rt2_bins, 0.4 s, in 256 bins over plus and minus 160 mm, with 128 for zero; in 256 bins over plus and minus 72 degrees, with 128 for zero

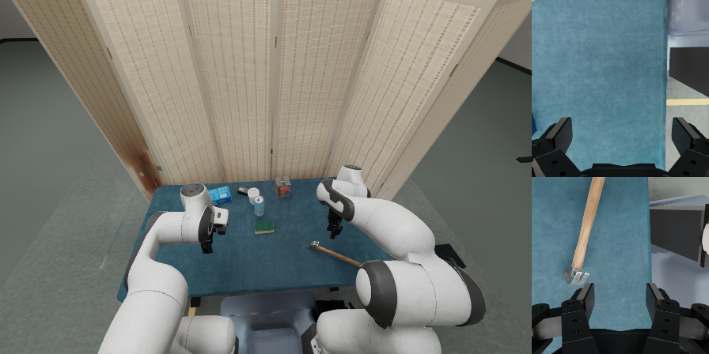R 382 -281 241, -32 11 -94, -94 8 33, 46. L 328 243 297, -2 0 -100, -100 2 2, 85. Camera -87 42 1128, 68 -3 -73, -4 -100 1

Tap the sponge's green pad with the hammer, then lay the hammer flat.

0 153 114 81 136 154 119 117 128 128 128 128 128 128 0
